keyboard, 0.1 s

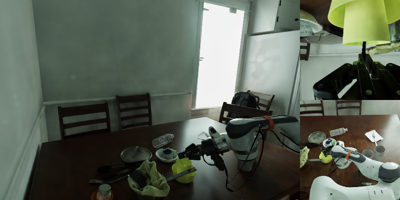R 163 444 781, -93 37 4, -6 -4 -100, 10. Camera 563, 1 21 98, 100 -3 0

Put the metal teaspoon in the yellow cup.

> z30
